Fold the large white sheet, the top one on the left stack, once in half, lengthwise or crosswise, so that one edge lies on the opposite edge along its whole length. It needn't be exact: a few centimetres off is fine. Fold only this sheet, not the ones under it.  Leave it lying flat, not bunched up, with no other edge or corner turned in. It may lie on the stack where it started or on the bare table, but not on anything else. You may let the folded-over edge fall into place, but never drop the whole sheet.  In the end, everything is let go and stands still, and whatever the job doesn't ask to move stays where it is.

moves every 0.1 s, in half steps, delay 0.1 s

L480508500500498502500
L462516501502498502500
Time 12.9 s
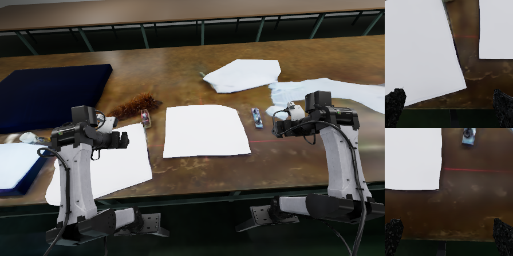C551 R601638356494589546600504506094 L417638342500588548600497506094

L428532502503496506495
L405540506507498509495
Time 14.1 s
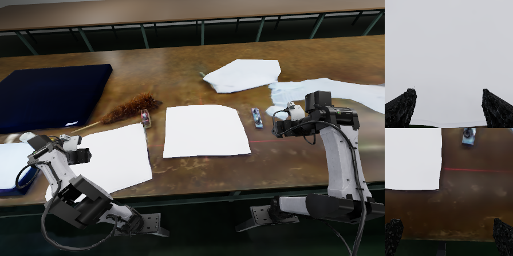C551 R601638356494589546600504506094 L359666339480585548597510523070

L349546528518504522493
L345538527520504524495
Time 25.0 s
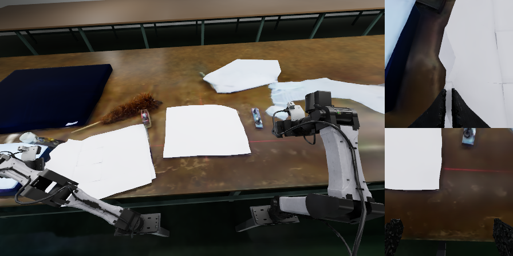C551 R601638356494589546600504506094 L299681337472582549595516527008

L457348514514498551493
L457348514514498551493
L457348514514498551493
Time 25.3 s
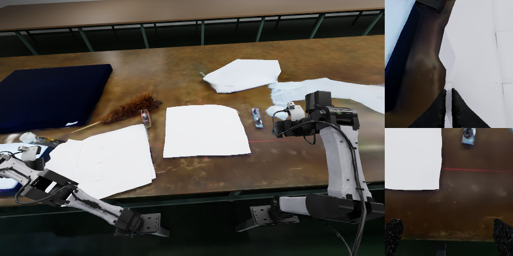C551 R601638356494589546600504506094 L299681337472582549595516527008

L459352513514498549493
L459364513514498547493
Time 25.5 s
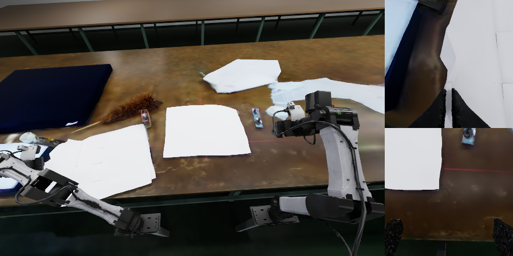C551 R601638356494589546600504506094 L299678337470582549594519528008

L459388513513498541493
L459420513511498533493
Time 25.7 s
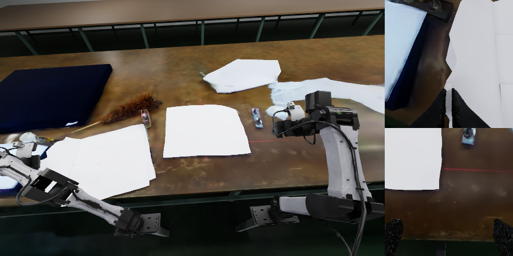C551 R601638356494589546600504506094 L299670337464579550593524528008

L463456513510498525493
L471484512507500515493
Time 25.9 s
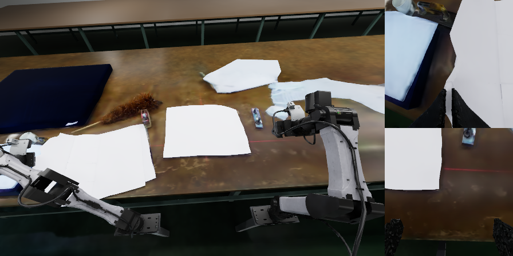C551 R601638356494589546600504506094 L297664338459575551591530529008

L477494508505500510493
L485498507503500506493
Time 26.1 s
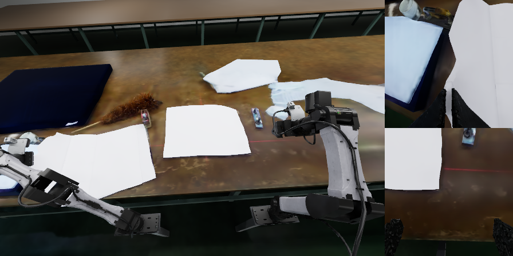C551 R601638356494589546600504506094 L295662338456573552590533529008

L490502505
L494506503
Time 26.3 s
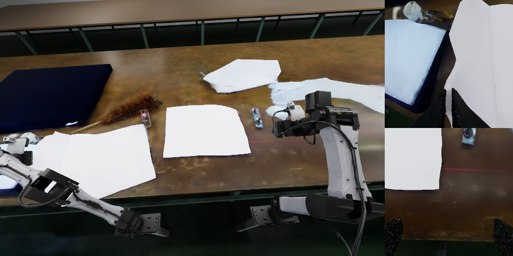C551 R601638356494589546600504506094 L294661339454572553589535529008

L498510502
L500512500
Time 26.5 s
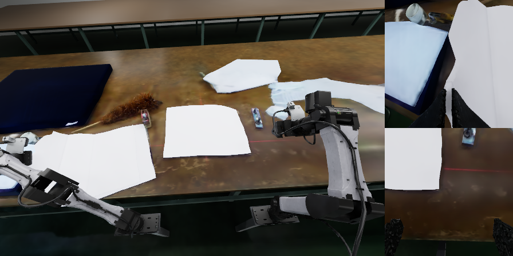C551 R601638356494589546600504506094 L293661339454571553589536529008

L502512500
L502512500
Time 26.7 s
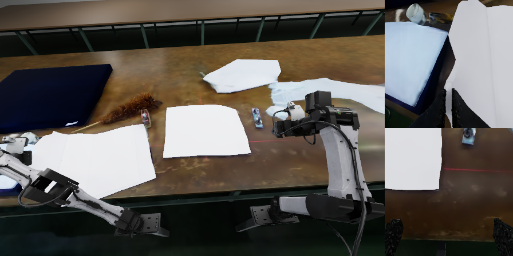C551 R601638356494589546600504506094 L293661339453571553588536529008

L502512500
L502508500
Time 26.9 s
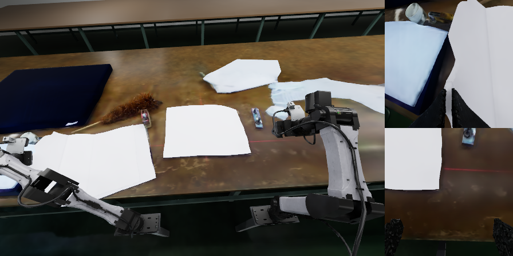C551 R601638356494589546600504506094 L293661339454571553589536529008

L500506500
L500506500
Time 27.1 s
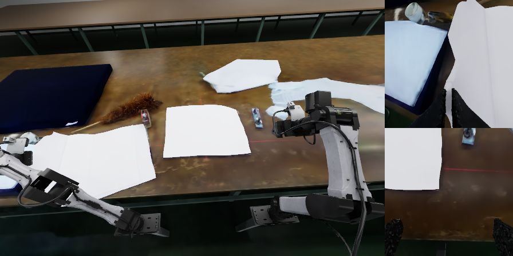C551 R601638356494589546600504506094 L293662339454571553589536529008

L500504500
L500504500
L500504500
L500504500
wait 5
L512490505
L523476508500500502493
L549454514500500504493
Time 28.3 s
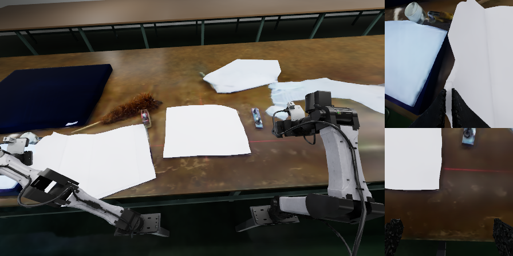C551 R601638356494589546600504506094 L293662339454571553589535529008

L573430520497500508493
L594396526499498514493
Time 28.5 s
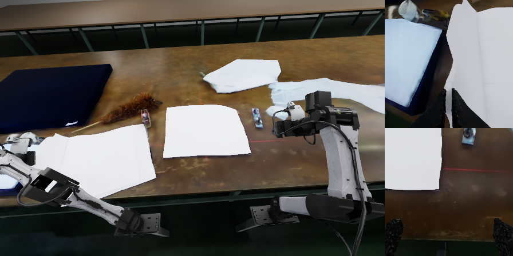C551 R601638356494589546600504506094 L295664340456573553590534528008

L604366529502496522493
L612374527502494522493
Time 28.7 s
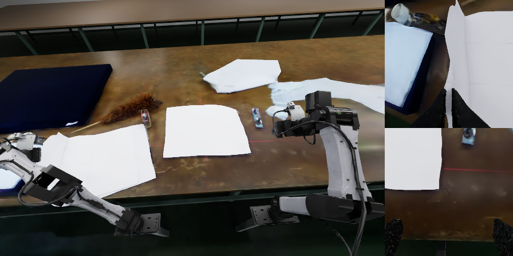C551 R601638356494589546600504506094 L305659344458574552591534525008

L614394526502490520493
L614422524501488516493
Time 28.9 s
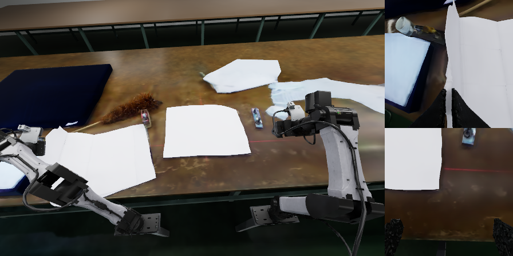C551 R601638356494589546600504506094 L312652347456573553590537524008

L614442524501488514493
L613454521501488512493
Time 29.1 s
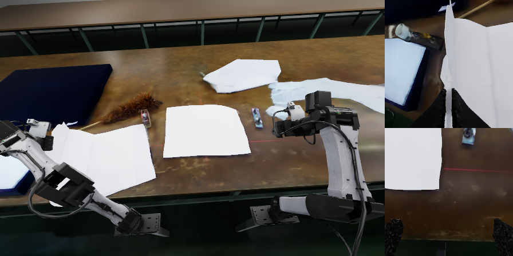C551 R601638356494589546600504506094 L325646351455572553589540522008

L613460521503486514493
L613470519505486514493
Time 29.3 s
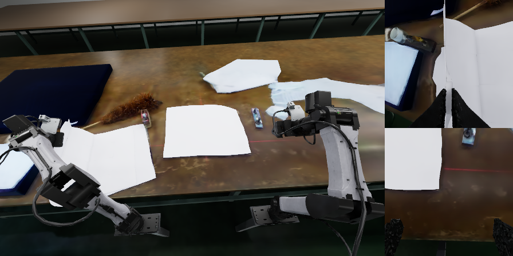C551 R601638356494589546600504506094 L336645355455572552589540521008

L613482519505484516493
L607494519507484517493
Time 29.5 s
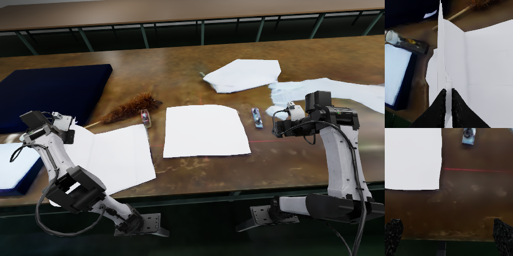C551 R601638356494589546600504506094 L344645357455572552589541520008

L601504518509482517493
L593516518509482515493
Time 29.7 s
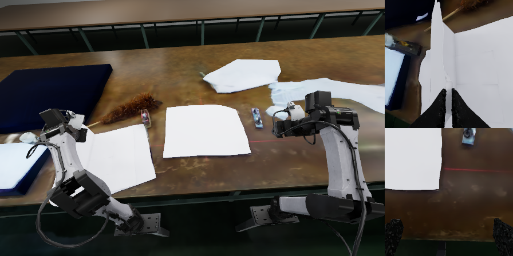C551 R601638356494589546600504506094 L358648361454572551588543518008

L587522517511480515493
L581530517513480517493
